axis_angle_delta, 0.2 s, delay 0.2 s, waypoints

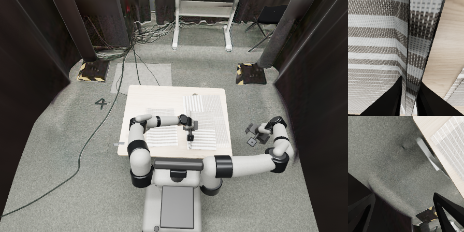R 298 -489 172, 0 -1 -100, 63 77 -1, 89. L 413 -94 35, 25 -2 -97, -1 100 -2, 18. Camera -177 27 1299, 47 0 -88, 3 -100 2

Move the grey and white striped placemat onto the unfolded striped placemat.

right position: 0.1 0.0 0.0; rotation: 0.14 0.12 0.98 0.2; gripper: 9.0
left position: -0.4 0.4 -0.6; rotation: 0.64 0.68 -0.36 1.1; gripper: 4.6
